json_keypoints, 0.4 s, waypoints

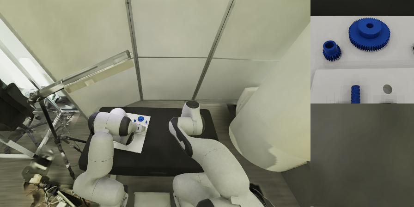R 332 -240 307, 1 0 -100, 2 -100 0, 78. L 536 134 35, 53 -14 -83, -24 -97 1, 26. Camera -121 -32 1116, 66 -2 -75, -3 -100 0
{"right": {"points": [330.3, -239.6, 426.6, 330.9, -190.8, 306.5, 332.7, -288.5, 306.6]}, "left": {"points": [471.5, 150.8, 135.2, 530.3, 111.6, 35.5, 541.0, 156.0, 34.9]}}

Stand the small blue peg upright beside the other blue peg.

{"right": {"points": [330.3, -239.6, 426.6, 330.9, -190.7, 306.6, 332.7, -288.7, 306.6]}, "left": {"points": [472.2, 153.6, 132.4, 533.3, 115.0, 33.6, 543.8, 162.1, 33.5]}}
